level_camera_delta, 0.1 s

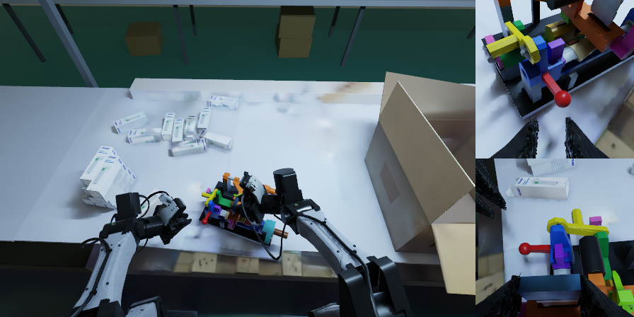R -6 691 368, -85 46 26, 36 17 92, 41. L -169 724 332, 69 57 45, 59 -7 -80, 22. Camera 872, -1 78 62, 100 1 0

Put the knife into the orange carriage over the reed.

R500503500500499500459 L500500500500500500501
